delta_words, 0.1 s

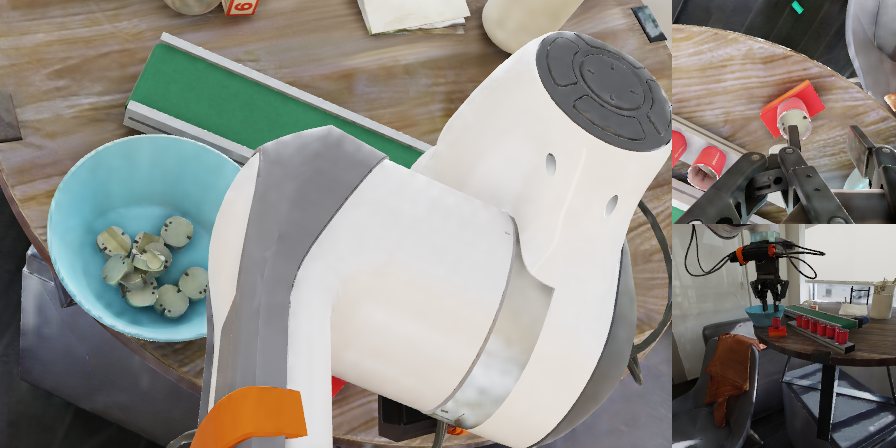R 209 615 227, 1 100 -2, -96 0 -26, 42. Camera 711, 28 85 45, 95 -31 0

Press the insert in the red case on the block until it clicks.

R left 3 down 5 near 3 tipaway 1 ccw 2 close 1
